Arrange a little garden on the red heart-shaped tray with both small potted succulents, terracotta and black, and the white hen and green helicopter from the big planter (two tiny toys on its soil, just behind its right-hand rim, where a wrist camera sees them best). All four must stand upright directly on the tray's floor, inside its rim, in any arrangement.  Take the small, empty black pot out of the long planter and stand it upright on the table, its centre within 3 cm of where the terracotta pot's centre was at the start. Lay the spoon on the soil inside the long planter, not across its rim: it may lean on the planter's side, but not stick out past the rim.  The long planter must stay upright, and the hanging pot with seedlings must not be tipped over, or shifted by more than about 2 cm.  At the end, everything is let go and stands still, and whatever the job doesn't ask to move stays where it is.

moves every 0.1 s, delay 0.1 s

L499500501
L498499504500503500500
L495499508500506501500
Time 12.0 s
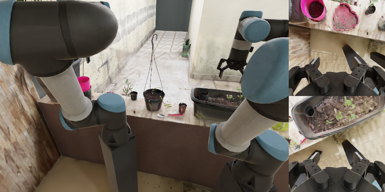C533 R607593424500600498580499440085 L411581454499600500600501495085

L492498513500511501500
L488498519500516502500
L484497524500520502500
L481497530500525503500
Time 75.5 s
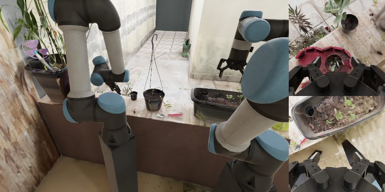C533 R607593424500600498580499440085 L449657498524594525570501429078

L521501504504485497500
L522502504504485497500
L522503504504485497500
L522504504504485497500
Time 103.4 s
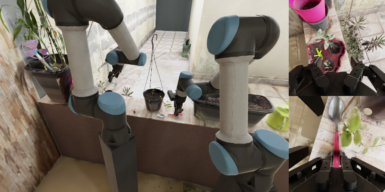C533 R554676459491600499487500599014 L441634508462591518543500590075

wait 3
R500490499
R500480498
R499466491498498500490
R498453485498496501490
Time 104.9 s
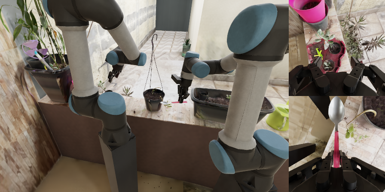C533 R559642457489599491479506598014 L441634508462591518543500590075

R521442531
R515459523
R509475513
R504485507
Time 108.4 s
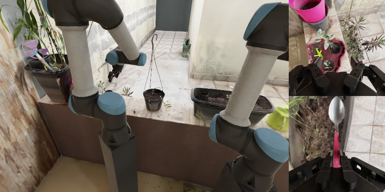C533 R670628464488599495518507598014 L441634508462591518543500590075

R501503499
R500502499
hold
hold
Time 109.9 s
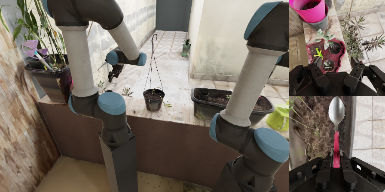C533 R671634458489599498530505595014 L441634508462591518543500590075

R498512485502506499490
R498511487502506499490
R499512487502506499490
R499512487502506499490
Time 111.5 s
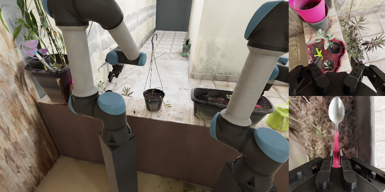C533 R670647449492600503544501590014 L441634508462591518543500590075

R500506500
R500506500
R500505500
R500505501
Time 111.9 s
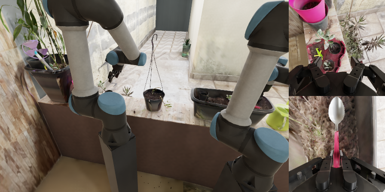C533 R670648449492600503544501590014 L441634508462591518543500590075

R501505501
R501504501
R500504500
R500504500
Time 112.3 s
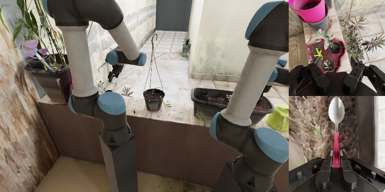C533 R670649449492600503544501590014 L441634508462591518543500590075

R500504500
R500504500
R500504500
R501504500
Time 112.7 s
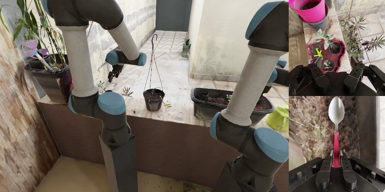C533 R670650449492600503544501590014 L441634508462591518543500590075

R501504501
R501503501
R501502501
R500501500
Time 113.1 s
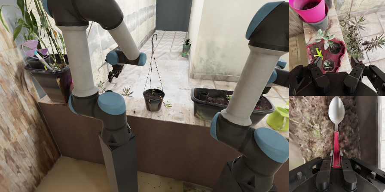C533 R670651449492600503544501590014 L441634508462591518543500590075

hold
hold
hold
R500500500501501500515
R500500500501501500515
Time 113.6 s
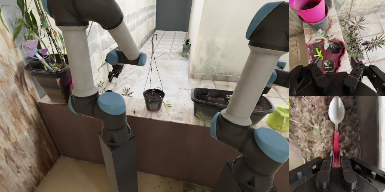C533 R670652449492600503544501590014 L441634508462591518543500590075

R500500500500500500515
R500499501500500500515
R500499501500500500506
hold
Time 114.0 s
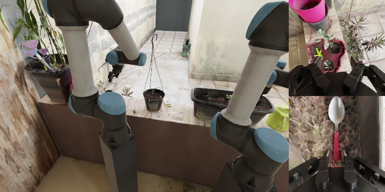C533 R670652449492600504545500589029 L441634508462591518543500590075

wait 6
R501490500
R501481499
R497467508501501499500
R493457517501502498500
R484450530501502497500
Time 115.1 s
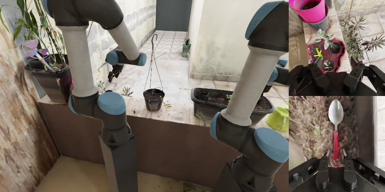C533 R670647450492600504545500589029 L441634508462591518543500590075

R476445540501503496500
R468444547501503496500
R461443550501504496500
R456443549501504496500
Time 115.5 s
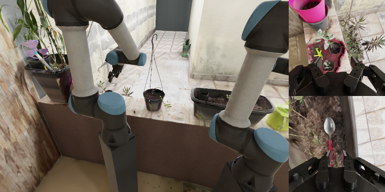C533 R664634460495600505547498588029 L441634508462591518543500590075

R451443548501505497500
R462456535501504498500
R473470523501503499500
R485483513
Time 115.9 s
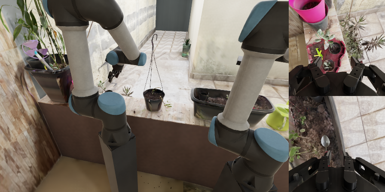C533 R653622470498600506550496586029 L441634508462591518543500590075

R492491506
R497496503
R498497501
hold
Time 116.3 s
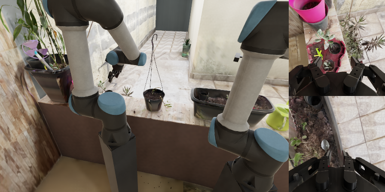C533 R651620472498600506551496586029 L441634508462591518543500590075

hold
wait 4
R486506503
R447516508500499499500
R398530511
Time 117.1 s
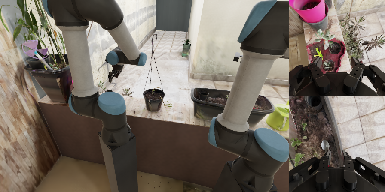C533 R649620472498600506551496586029 L441634508462591518543500590075

R355542507501498500500
R374537503
R369538493
R392532488
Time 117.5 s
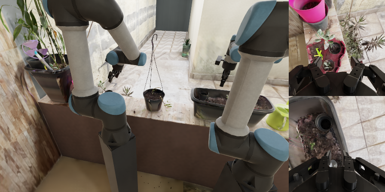C533 R619628475499600507550494587029 L441634508462591518543500590075

R422524489
R450517491
R473511494
R487508496
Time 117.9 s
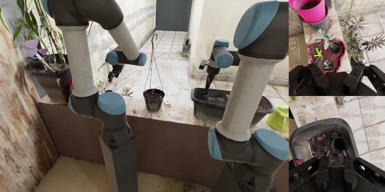C533 R601632472498600508549494587029 L441634508462591518543500590075

R495505498
R500503499
R503501500
R505499501
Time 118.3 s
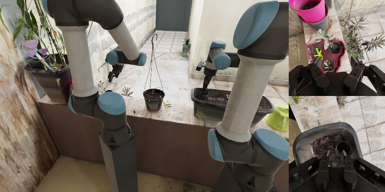C533 R599634471498600507549495587029 L441634508462591518543500590075

R505498501
R505498501
R504498501
R502498501
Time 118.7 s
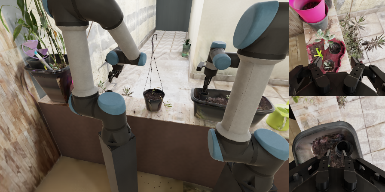C533 R600634471498600507549495587029 L441634508462591518543500590075

R501498501
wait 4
R497505500502501497500
R496509500503503495500
R495514500504504493500
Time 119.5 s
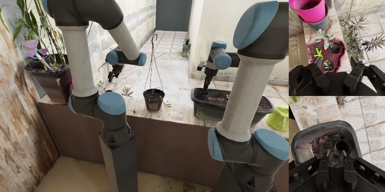C533 R600634472499600508550494586029 L441634508462591518543500590075

R495514500503504494500
R496516499502503495500
R497517499501503496500
R498517499501502497500
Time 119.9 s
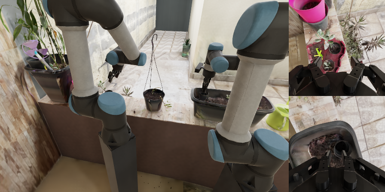C533 R599636472504599511552488584029 L441634508462591518543500590075

R498517500
R498517500
R498516500500501498500
R498514499
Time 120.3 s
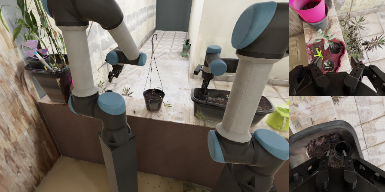C533 R599640473506599512553487584029 L441634508462591518543500590075

R499513499
R499512499
R499512499
R499511499
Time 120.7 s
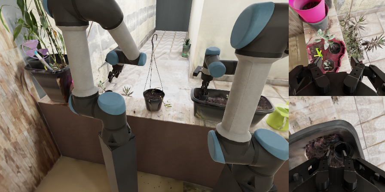C533 R599642473507599512554486583029 L441634508462591518543500590075

R499511498
R499510498
R499509498
R499509498
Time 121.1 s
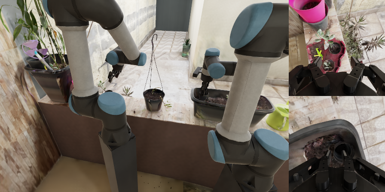C533 R599643473508599512554486583029 L441634508462591518543500590075

R499509498
R499509499
R499508499
R499508499
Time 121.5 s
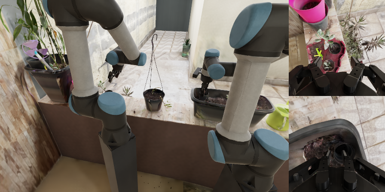C533 R599644473508599512554486583029 L441634508462591518543500590075

R499508498
R499508498
R500509498
R500509498
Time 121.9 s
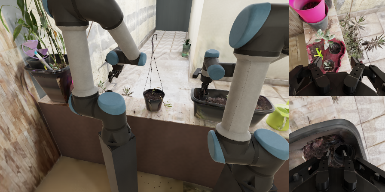C533 R599645473508599512554486583029 L441634508462591518543500590075

R500508498
R500507498
R499506498
R500505498
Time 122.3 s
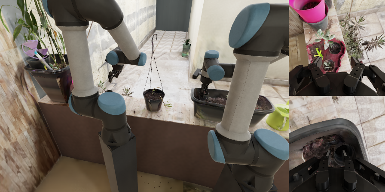C533 R599646473508599512554486583029 L441634508462591518543500590075

R500504498
R500503499
hold
hold
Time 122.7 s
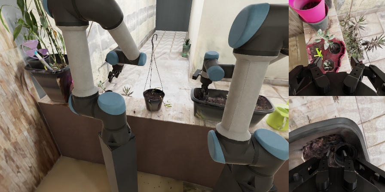C533 R599647473508599511554486583029 L441634508462591518543500590075

hold
hold
hold
R499499500500500500472
R499499500500500500472
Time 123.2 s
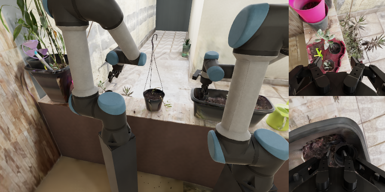C533 R599647473508599511553486583029 L441634508462591518543500590075

R499499500500500500472
hold
R500499501500500500488
R500499501500500500495
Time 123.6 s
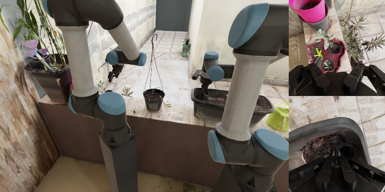C533 R599647473508599511553487583005 L441634508462591518543500590075

R500499501500500500495
R500499501501500500495
hold
hold
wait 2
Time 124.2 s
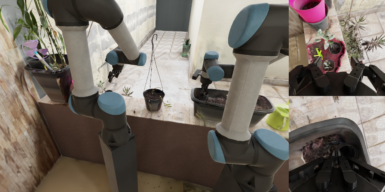C533 R599647473508599512553486583005 L441634508462591518543500590075

R499489500
R498479500
R487464501501498500495
R476453502501497500495
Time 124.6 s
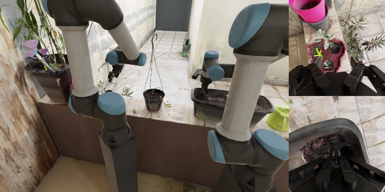C533 R599645473508599512553486583005 L441634508462591518543500590075

R460444505502496500495
R448439506502496500495
R438437509502496500495
R450451507502497500495
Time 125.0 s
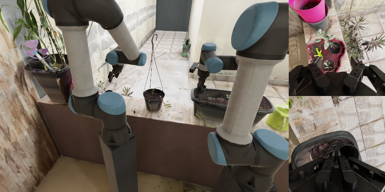C533 R589632474507599513551485585005 L441634508462591518543500590075

R447451508502497500495
R444450510502497500495
R437446513502497500495
R450457511
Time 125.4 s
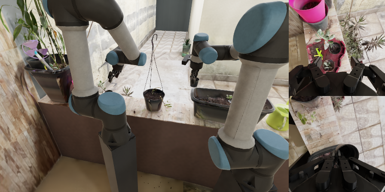C533 R576620477507599515548484586005 L441634508462591518543500590075

R464470508
R479483504
R490492502
R496497501
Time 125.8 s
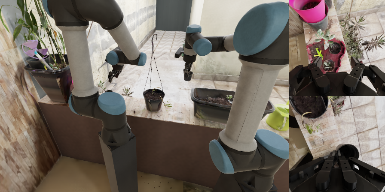C533 R567612478507598516547483586005 L441634508462591518543500590075

hold
hold
hold
hold
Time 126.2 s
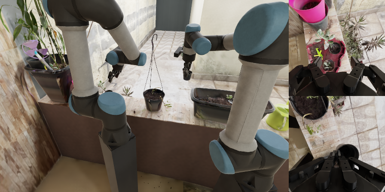C533 R567612479507598516547483586005 L441634508462591518543500590075

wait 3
R497515499
R488550497498500500495
R478594490495500499495
R470631478493500498495
R474613479494500498495
R475615469494500498495
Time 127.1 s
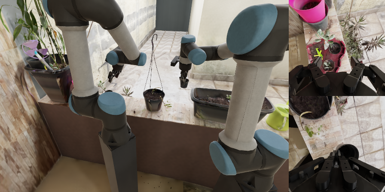C533 R562635477508599512547486587005 L441634508462591518543500590075

R480593469495499498495
R486567476497499499495
R491543483
R495524490
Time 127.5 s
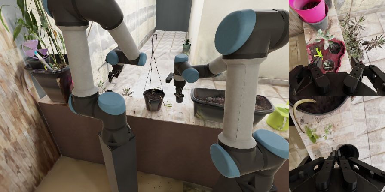C533 R557655470509599509546488588005 L441634508462591518543500590075

R498512494
R499506497
R499502498
hold
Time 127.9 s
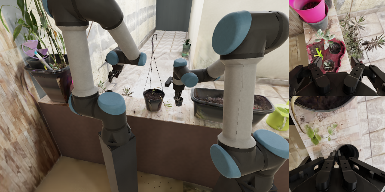C533 R557658469509599508546488588005 L441634508462591518543500590075

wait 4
R500498501
R500498501
R500498501
R500498501
hold
hold
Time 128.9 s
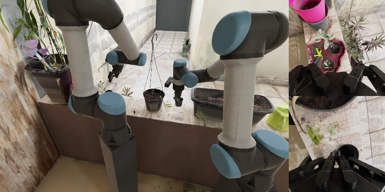C533 R557658469509599508546489588005 L441634508462591518543500590075

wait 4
R505504499501502501495
R509506497501504501495
R513509496502505502495
R513509495502505502495
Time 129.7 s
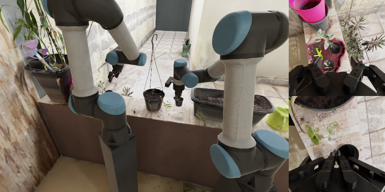C533 R558658469508599509548488587005 L441634508462591518543500590075

R513510495502505501495
R513510495502504501495
R512510495501503501495
R512510496
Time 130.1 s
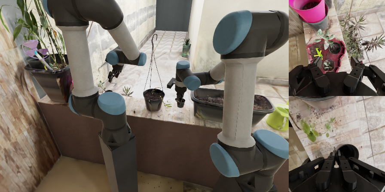C533 R561661468508599511551487585005 L441634508462591518543500590075

R511510496501502500495
R510509496
R508508496
R507509497
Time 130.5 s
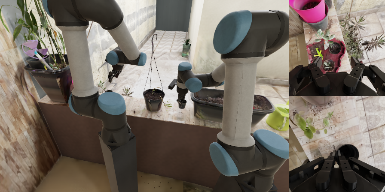C533 R563662467507599512552486584005 L441634508462591518543500590075

R505510497
R504511498
R503511498499501500495
R502511498
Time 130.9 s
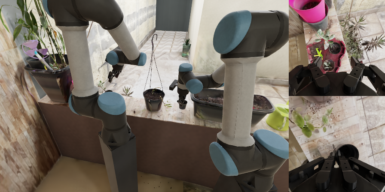C533 R564663467508599512552486584005 L441634508462591518543500590075

R502511498
R502510498
R502510498
R502509498
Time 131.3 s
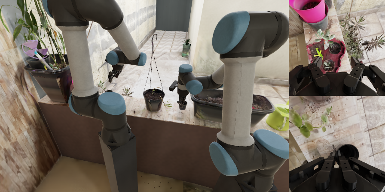C533 R564665467508599512553486584005 L441634508462591518543500590075

R501509498
R501509497
R501509497
R501509497
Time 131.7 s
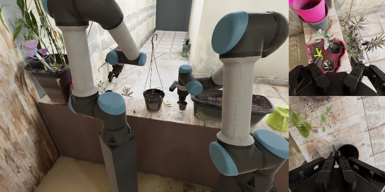C533 R564666467508599512553486584005 L441634508462591518543500590075

R501509497
R501509498
R501509498
R501509498
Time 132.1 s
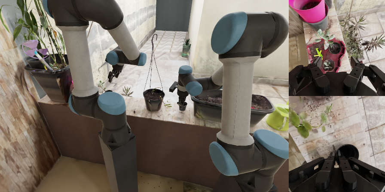C533 R564667467508599512553486584005 L441634508462591518543500590075

R501508498
R501507497
R501506497
R501506497
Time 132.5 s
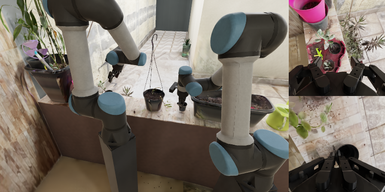C533 R564668467508599512553486584005 L441634508462591518543500590075

R501505498
R501504498
R501502499
hold
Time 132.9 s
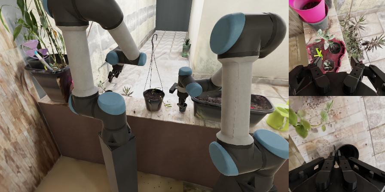C533 R564669466508599511553486584005 L441634508462591518543500590075

hold
hold
hold
R500499501501500500521
R500499501501500500521
